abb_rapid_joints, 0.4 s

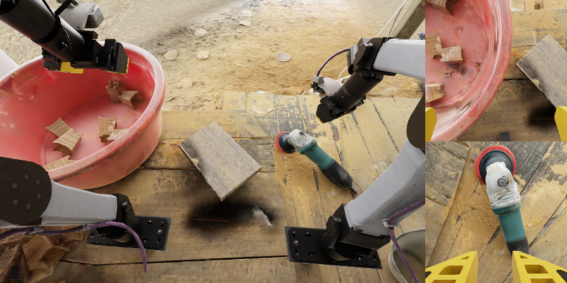R joints -9 103 76 -55 -6 -38, 359 -301 273, 16 7 -98, 50 -87 2, 23. L joints 12 78 99 -84 7 11, 279 297 496, 47 -2 -89, -2 -100 1, 93. Camera -79 8 751, 56 7 -82, 8 -100 -4
T_ROB_R: MoveAbsJ [-9.2,103.1,76.4,-54.6,-5.5,-38.4], vmax, fine, tool0;
T_ROB_R: g_MoveTo 22.8;
T_ROB_L: MoveAbsJ [11.6,77.8,98.6,-83.6,6.6,10.9], vmax, fine, tool0;
T_ROB_L: g_MoveTo 93.0;

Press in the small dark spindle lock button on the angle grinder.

T_ROB_R: MoveAbsJ [-6.5,122.3,83.4,-46.8,-4.2,-53.1], vmax, fine, tool0;
T_ROB_R: g_MoveTo 0.0;
